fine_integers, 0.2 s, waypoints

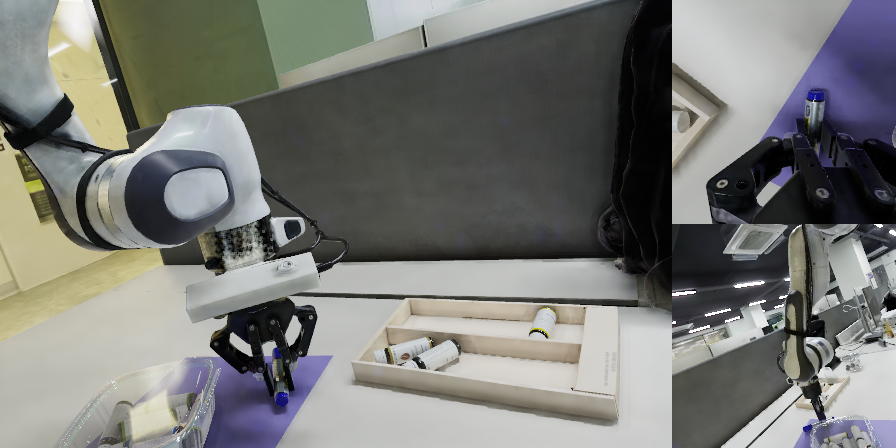R 541 40 20, 1 0 -100, -63 77 -1, 17. Camera 162 -339 332, 82 52 -23, 48 -85 -22
54145,4033,2000,-10550,29545,-80,1707

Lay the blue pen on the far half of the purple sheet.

54144,4040,2000,-10540,29548,-79,342
